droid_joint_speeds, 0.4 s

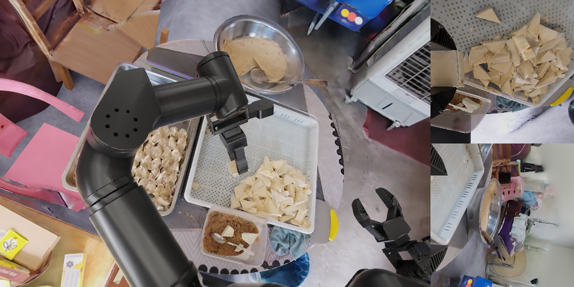R joints 20 -14 -23 -136 -13 25 51, 423 -228 247, 77 63 -11, 64 -76 12, 83. L joints -108 52 -111 -99 87 62 -43, 385 155 177, -27 -54 -79, -73 -42 54, 44. Camera 67 346 913, 43 -12 -89, 28 -92 26

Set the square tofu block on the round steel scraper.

[0.07, -0.22, 0.28, 0.33, -0.09, -0.69, 0.11, 0.22, 0.29, -0.13, 0.07, 0.37, 0.23, -0.29, -0.38, 0.56]
